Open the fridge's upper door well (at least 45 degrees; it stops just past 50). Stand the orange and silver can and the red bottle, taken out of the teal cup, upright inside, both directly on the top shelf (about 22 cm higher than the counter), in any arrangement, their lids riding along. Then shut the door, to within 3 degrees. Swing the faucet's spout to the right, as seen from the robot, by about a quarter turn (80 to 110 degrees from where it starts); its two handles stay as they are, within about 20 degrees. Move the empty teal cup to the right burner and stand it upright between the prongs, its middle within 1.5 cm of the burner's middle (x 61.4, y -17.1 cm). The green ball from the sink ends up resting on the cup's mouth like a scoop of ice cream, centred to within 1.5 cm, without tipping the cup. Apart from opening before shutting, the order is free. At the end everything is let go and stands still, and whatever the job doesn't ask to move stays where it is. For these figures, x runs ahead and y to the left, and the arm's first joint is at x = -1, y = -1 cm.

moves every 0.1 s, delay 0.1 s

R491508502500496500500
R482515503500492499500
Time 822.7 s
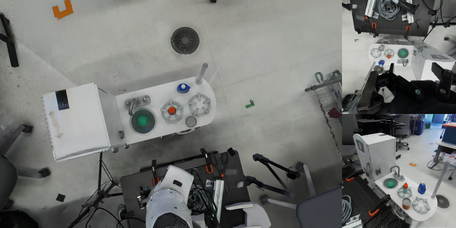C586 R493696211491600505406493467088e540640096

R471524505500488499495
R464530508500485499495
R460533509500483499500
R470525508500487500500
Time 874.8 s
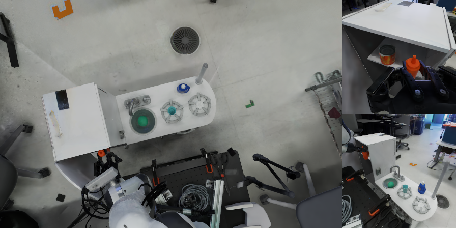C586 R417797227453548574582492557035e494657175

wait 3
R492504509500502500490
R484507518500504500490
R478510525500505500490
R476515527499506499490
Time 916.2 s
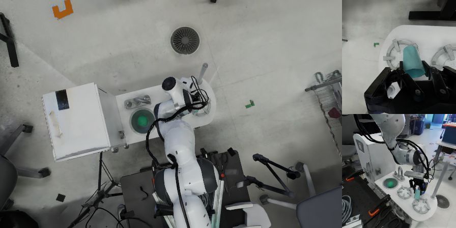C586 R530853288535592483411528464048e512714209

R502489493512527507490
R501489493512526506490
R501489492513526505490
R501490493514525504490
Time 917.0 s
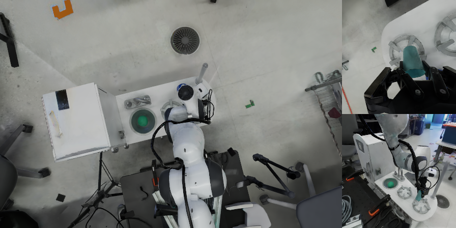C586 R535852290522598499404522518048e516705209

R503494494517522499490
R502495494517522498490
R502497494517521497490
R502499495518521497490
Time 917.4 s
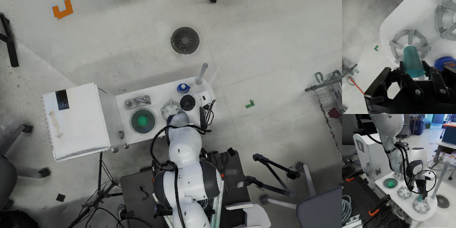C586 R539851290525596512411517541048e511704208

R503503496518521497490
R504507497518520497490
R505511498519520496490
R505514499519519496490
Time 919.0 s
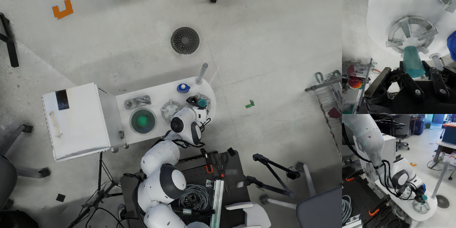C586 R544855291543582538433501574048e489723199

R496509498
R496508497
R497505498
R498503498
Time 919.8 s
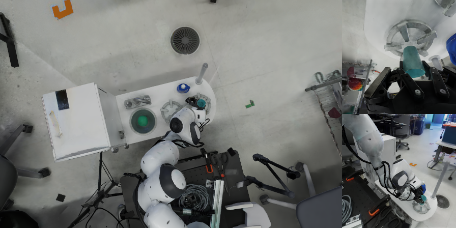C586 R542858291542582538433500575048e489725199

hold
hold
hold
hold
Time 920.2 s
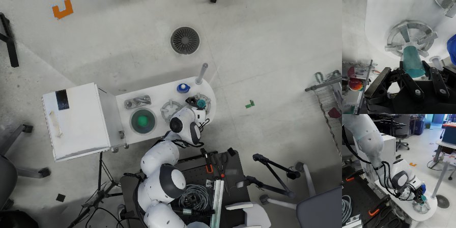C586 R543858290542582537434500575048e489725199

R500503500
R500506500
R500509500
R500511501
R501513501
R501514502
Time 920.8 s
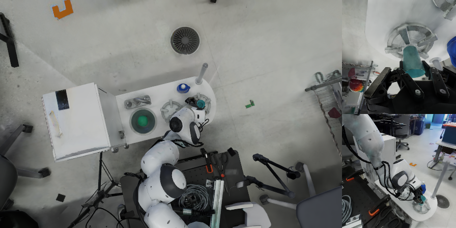C586 R542859290542583536434500575048e489725199

R502514502
R502512502
R502511502
R503511501
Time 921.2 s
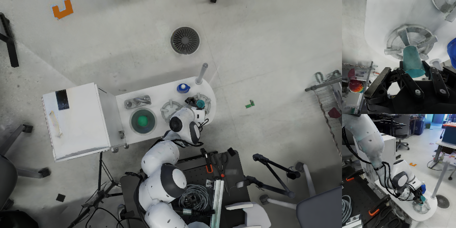C586 R542861290542583536434500575048e489726199

R502510500
R502508500
R502507500
R502506500
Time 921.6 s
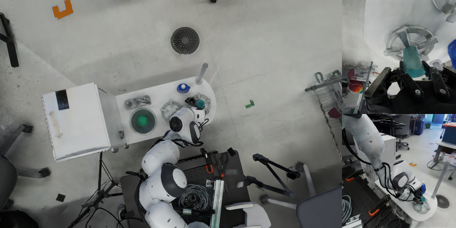C586 R542862290542583536434500575048e490727199

R502504500
R502502500
hold
hold
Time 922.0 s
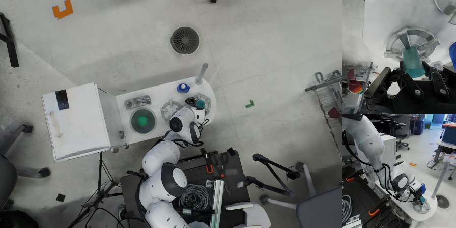C586 R542863290542583536434500575048e490728199

hold
R501499501500500500530
R501499501500500500530
R501499501500500500530
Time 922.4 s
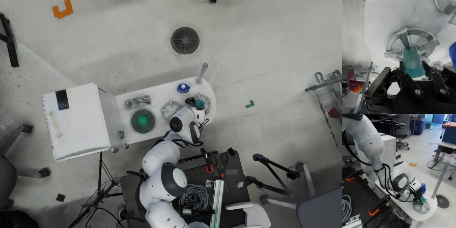C586 R542863290542583536434500575051e490729199

R501499501500500500523
R500497503501500500514
R499497503501500500505
R499497503
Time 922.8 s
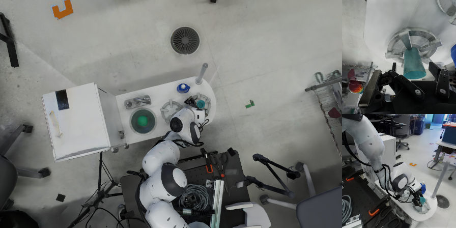C586 R542864290542583536434501575078e490729199

R500497502
R500498501
hold
hold
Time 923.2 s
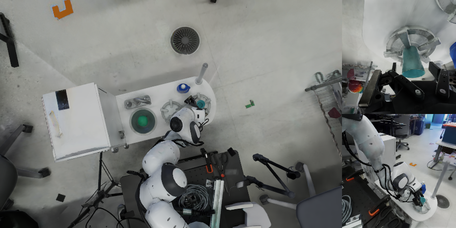C586 R542863290542583537434500575078e490729199

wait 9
R499485496499497500505
R498470493498495499505
R490462488495488499507
R481458483491481498500
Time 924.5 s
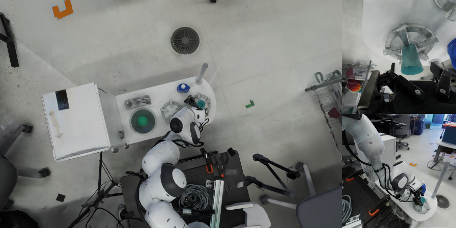C586 R542860291542582539432499574083e489727199

R472463480488476498500
R466471476487474499500
R464477476487473499500
R464482477487472500500
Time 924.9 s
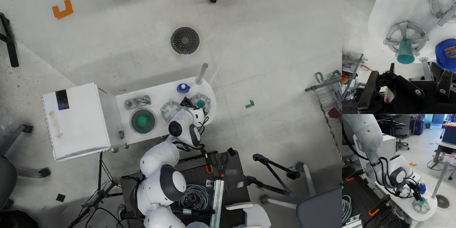C586 R536851289536583542419507558086e488715199

R466484479487472500500
R468485481487472500500
R469485483487472500500
R468485484487471500500
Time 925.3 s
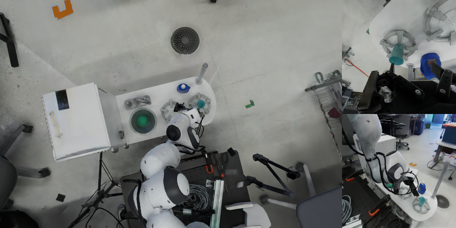C586 R527848285528587541407514534086e490706200

R468485485488471500500
R468485485488471500500
R468486485489471499500
R468486485489471499500
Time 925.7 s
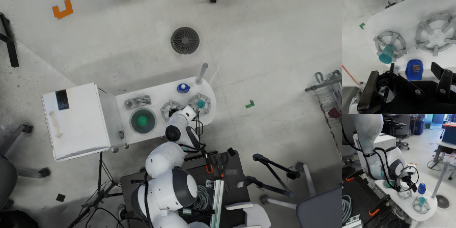C586 R518846282519591538402517507086e494699201

R469487484488471499500
R469488484488471498500
R470488485488471498500
R471488486488471497500
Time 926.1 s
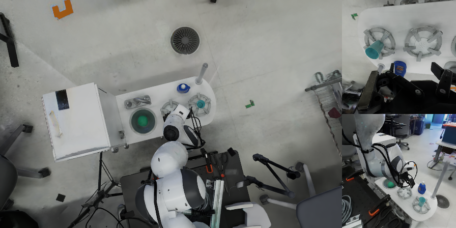C586 R508844279510594534404518478086e500693202

R469489486488471497500
R469490487489471497500
R467492489489470497500
R467494491490470497500
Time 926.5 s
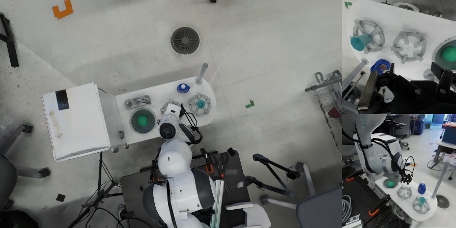C586 R498844274504597525414516452086e506689203

R465497493490470497500
R464500494491470497500
R462505495491471497500
R460510496492472497500
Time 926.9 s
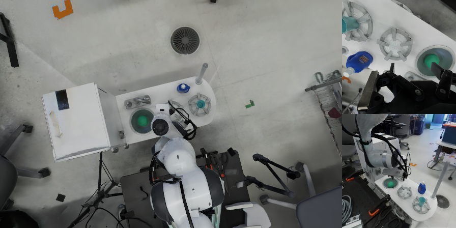C586 R485844269499599515432510427086e512689205

R469511499494478498500
R470519501495480498500
R471525501496481498500
R467529502496481498500
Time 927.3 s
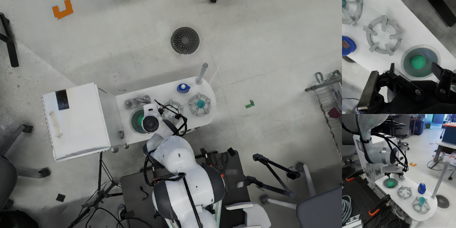C586 R476848266498600509446506416086e513692206

R475524504497485498500
R474525505497486498500
R476524507498486498500
R475523507498487498500
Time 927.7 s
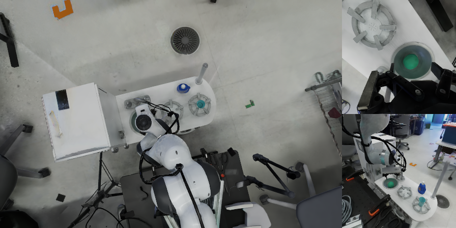C586 R468855264498600504457503410086e511700207

R476521507498488498500
R481518508499489498500
R485514509499490498500
R488512509500491498500
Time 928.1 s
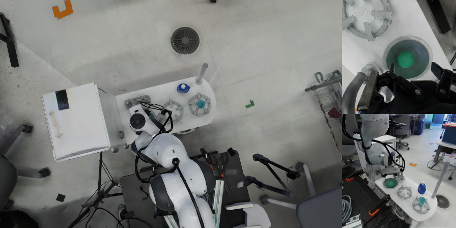C586 R461861263498600501465500406086e509707208

R490509509500492498500
R491508508500493498500
R492507508500494498500
R492506508500494498500
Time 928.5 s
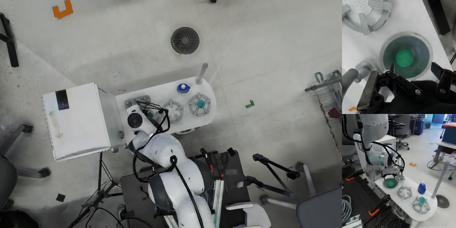C586 R458864263499600500469499405086e508711208

R492506508500494499500
R494504508500494499500
R496502508500495499500
R499501508500496498500
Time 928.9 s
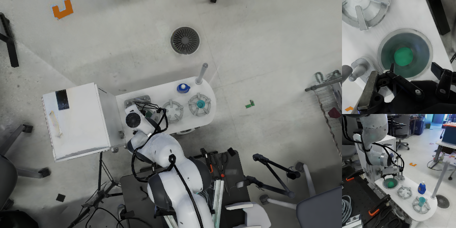C586 R456866262498600499471499404086e507713207

R499499508500496498500
R500499508500496498500
R499498508501496499500
R500499507501497499500
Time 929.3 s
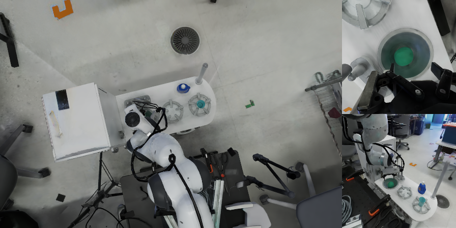C586 R455866263499600499473498404086e507714207

R500500505
R501500502
hold
hold
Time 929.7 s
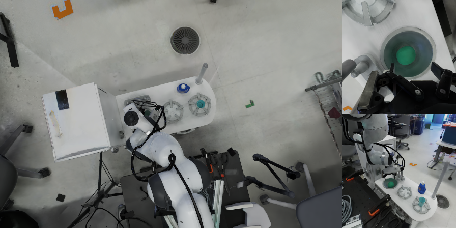C586 R455866265500600499475500403086e507715207

hold
hold
hold
hold
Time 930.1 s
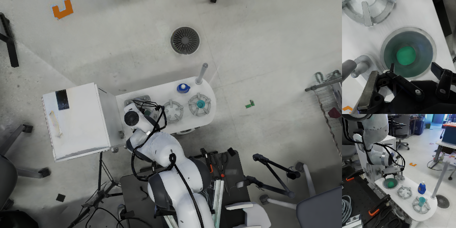C586 R455866265500600499475499403086e507715207

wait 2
R500510501
R499520503
R499531505
R498538507
R497531507
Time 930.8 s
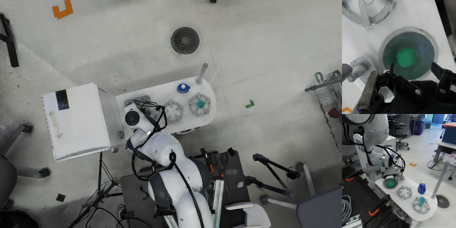C586 R456871265500600499475499403086e507720207

R496530506
R495526506
R495523506
R495519505
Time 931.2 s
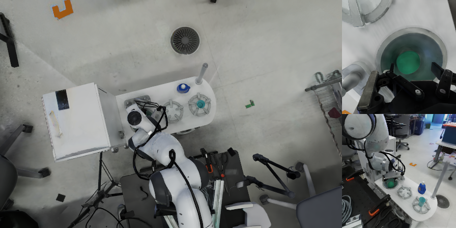C586 R456878265500600499475499403086e507727206

R494517504
R495514504
R495513503
R495512503
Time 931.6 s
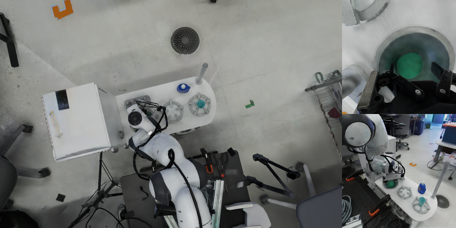C586 R456883265500600499475499403086e506733205

R495512502
R495512502e487514492
R495509502e488510493
R495506503
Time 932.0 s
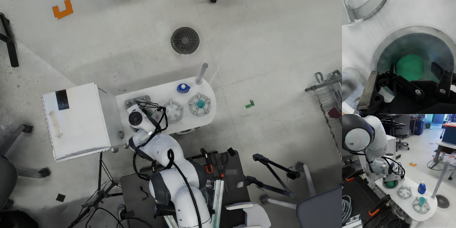C586 R456886265499600498475498403086e506736204

R496503504
R497501504
R499501504501500499460
R499501504501500499460
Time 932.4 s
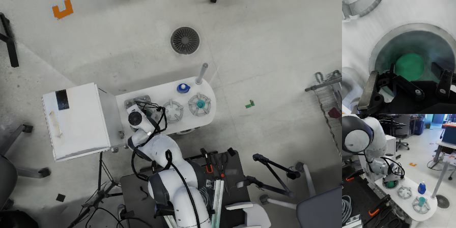C586 R455887265499600498475498403085e505737203

R499501503501500499460
R498501502501500500460
R499501500500500500460
R500501500500500500460
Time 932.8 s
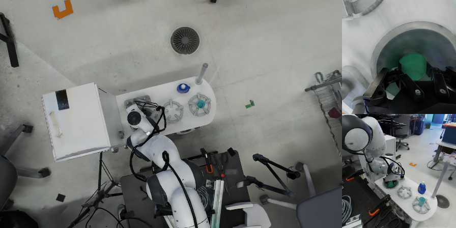C586 R455887266500600499475499403055e503737203

R501501500500500500460
R501501500500500500460
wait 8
R501485498
R501470496
R504447494
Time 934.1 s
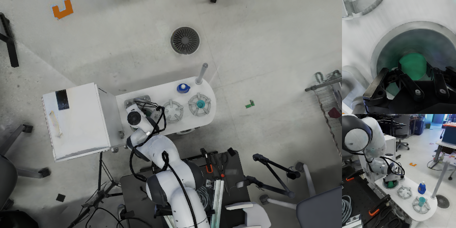C586 R455887266500600499475499403055e503736203

R509426492
R525415493
R527431490
R539433489
